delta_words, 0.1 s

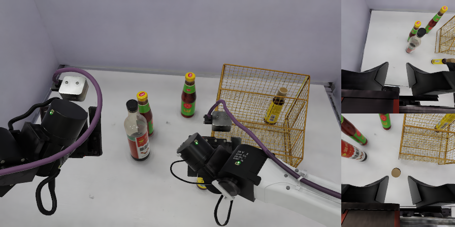R 103 617 347, 8 66 75, 100 -3 -8, 59. L -197 496 350, 1 55 84, 100 2 -3, 54. Camera 777, 0 77 64, 100 0 0

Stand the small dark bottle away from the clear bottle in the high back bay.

R left 6 down 7 away 11 ccw 1 tipleft 1 open 1 L right 0 open 1
